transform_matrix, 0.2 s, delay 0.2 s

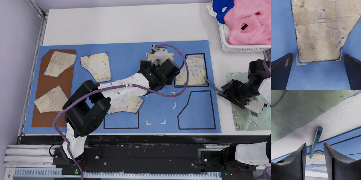R 286 -318 24, 11 11 -99, -79 62 -2, 29. L 363 -23 25, 68 -1 -74, -6 -100 -3, 88. Camera 4 6 849, 33 7 -94, 3 -100 -7
right matrix: -0.607 -0.786 0.112 0.286 -0.778 0.617 0.114 -0.318 -0.159 -0.019 -0.987 0.024; gripper: 0.029
left matrix: 0.734 -0.056 0.677 0.363 -0.063 -0.998 -0.014 -0.023 0.677 -0.032 -0.736 0.025; gripper: 0.088

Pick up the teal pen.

right matrix: -0.614 -0.786 0.063 0.274 -0.779 0.617 0.111 -0.318 -0.127 0.019 -0.992 0.010; gripper: 0.030
left matrix: 0.735 -0.056 0.676 0.363 -0.064 -0.998 -0.014 -0.024 0.675 -0.033 -0.737 0.026; gripper: 0.089
